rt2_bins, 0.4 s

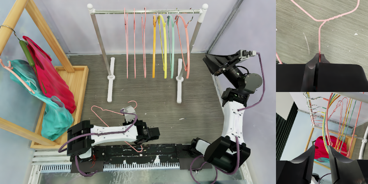R 336 -291 437, 79 57 22, 31 -7 -95, 31. L 139 53 97, 66 26 -71, 37 -93 1, 3. Camera -86 28 947, 46 -2 -89, -3 -100 1

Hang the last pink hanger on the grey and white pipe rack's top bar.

0 128 128 128 128 128 128 162 122 124 166 112 119 121 255
